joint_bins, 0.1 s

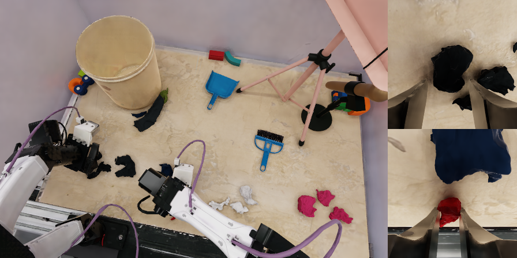R joints 68 122 88 -57 0 68, 110 63 13, -1 -1 -100, -1 -100 1, 23. L joints 29 79 39 -35 12 38, 210 400 24, 32 -7 -95, -18 -98 1, 51. Camera 147 10 755, 32 6 -94, 19 -98 0

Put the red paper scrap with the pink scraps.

127 125 137 116 128 128 53 128 128 128 128 128 128 145
